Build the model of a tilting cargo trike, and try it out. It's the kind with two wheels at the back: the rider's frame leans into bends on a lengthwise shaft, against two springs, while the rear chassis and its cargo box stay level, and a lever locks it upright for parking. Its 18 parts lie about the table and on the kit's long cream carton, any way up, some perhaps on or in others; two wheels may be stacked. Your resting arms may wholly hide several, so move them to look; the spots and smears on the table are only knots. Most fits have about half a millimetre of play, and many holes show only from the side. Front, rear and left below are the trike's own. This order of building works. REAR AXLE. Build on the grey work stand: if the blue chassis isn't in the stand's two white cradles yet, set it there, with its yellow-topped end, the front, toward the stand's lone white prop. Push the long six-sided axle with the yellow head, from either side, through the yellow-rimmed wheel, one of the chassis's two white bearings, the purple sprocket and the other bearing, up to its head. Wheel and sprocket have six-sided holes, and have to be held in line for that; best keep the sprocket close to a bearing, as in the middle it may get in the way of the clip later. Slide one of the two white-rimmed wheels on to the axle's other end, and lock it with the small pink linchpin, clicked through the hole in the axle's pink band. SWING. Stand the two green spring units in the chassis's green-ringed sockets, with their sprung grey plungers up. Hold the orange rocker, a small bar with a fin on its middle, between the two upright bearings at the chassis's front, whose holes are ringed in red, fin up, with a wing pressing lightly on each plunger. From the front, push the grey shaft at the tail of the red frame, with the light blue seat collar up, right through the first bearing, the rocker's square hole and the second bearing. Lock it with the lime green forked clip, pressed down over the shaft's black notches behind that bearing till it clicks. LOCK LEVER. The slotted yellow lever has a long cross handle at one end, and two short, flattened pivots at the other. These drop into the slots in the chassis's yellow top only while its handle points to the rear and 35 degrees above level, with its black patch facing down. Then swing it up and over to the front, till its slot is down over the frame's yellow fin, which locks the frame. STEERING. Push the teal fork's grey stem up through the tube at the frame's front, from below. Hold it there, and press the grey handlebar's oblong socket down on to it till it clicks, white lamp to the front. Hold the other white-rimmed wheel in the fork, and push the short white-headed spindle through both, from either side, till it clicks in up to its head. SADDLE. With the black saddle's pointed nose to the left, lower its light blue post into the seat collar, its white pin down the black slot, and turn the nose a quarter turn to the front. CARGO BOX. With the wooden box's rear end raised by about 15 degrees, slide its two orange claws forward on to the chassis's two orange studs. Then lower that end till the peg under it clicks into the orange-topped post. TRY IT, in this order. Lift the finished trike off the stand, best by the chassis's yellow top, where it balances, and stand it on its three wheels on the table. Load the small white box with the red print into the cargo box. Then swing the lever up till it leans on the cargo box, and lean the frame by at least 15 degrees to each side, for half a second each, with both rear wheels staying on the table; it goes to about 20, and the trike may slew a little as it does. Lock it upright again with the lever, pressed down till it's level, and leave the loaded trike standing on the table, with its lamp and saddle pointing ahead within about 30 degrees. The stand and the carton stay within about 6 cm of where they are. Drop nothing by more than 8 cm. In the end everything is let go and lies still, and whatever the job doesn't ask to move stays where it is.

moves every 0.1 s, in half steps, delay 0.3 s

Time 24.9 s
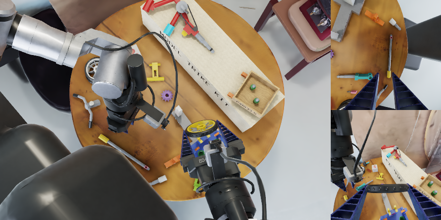C581 R517746278472540587595500530080e549685159 L470788280508593463453471417029e410692318

L468530487512504503500
L468528487511504502500
L459542496520508503500
L446548485518508504500
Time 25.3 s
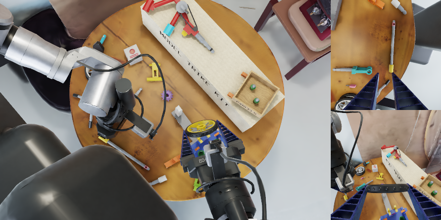C581 R517746278472540587595500530080e549685159 L461796280505597475450481415029e407695314

L467532490512504503500e484520472
L474528492508502504500
L482528496508502501500
L478530497508502501500
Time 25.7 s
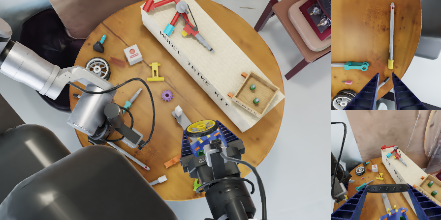C581 R517746278472540587595500530080e549685159 L455803280503599487447491416029e405698310

L481524494506502501500
L484518495504502502500
L489516496
L492514496503502500500
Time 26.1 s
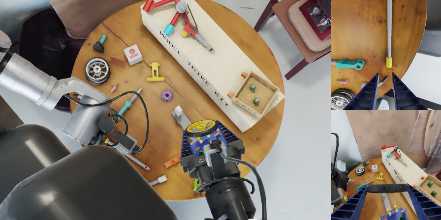C581 R517746278472540587595500530080e549685159 L451809279503600493446496416029e403701306

L492512499
L491510494503502500500
L492510496
L492510493502500503500
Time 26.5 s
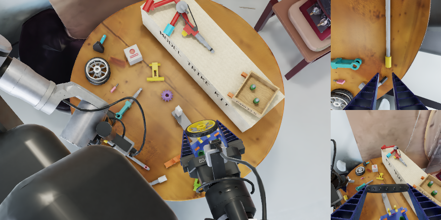C581 R517746278472540587595500530080e549685159 L449811279502600496445498417029e403702305

L495508496
L499504498
hold
hold
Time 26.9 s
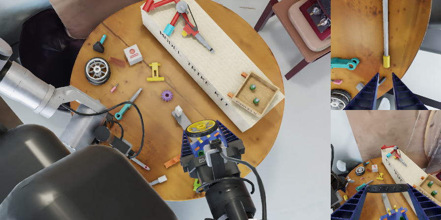C581 R517746278472540587595500530080e549685159 L448813279501600498444499417029e403703303

hold
L499516498497500500494
L499530496496500501494
L497530500
L500524500498500501500
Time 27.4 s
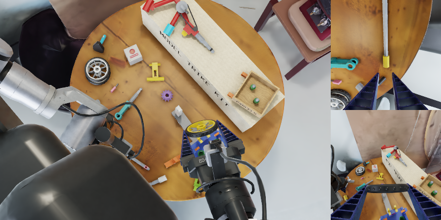C581 R517746278472540587595500530080e549685159 L447814279501600498444498417027e403704303

L500520500497500502500
L500514500
L501510502
L500510497
